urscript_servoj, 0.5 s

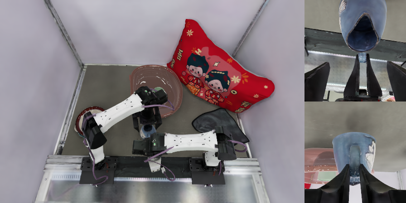R joints 87 96 78 -68 18 -107, 102 18 145, 29 6 -96, -24 97 -1, 15. L joints -55 104 103 -91 -1 -66, 153 36 192, -2 4 -100, 19 -98 -4, 87. Camera -141 22 977, 50 -1 -87, 1 -100 2
servoj([1.5247, 1.6828, 1.3663, -1.1839, 0.3174, -1.8709]) # right
rq_move(211) # right
servoj([-0.9686, 1.8143, 1.7948, -1.5842, -0.0187, -1.1499]) # left
rq_move(2) # left

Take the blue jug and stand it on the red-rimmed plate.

rq_move(255) # right
servoj([-0.9487, 1.8121, 1.7088, -1.4847, -0.0058, -1.1200]) # left
rq_move(1) # left
